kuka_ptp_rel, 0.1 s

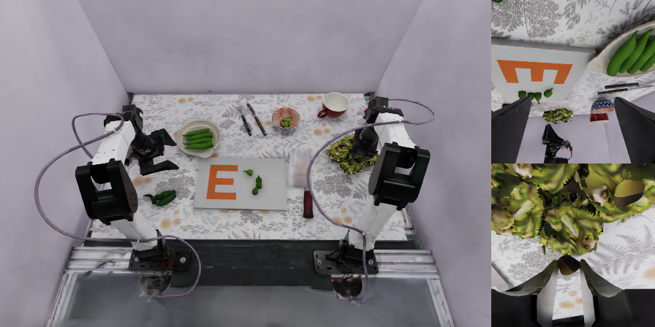R joints -14 108 86 -56 1 5, 356 -386 86, 20 -6 -98, -32 -95 0, 23. L joints 10 96 78 -67 16 -93, 329 284 134, 13 -26 -96, 97 24 7, 93. Camera -198 2 934, 53 2 -85, 2 -100 -2

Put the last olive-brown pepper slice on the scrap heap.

R: PTP_REL {A1 -0.01, A2 -0.03, A3 0.07, A4 -0.10, A5 0.00, A6 0.01}
R: GRIP(16.5)
L: GRIP(92.7)
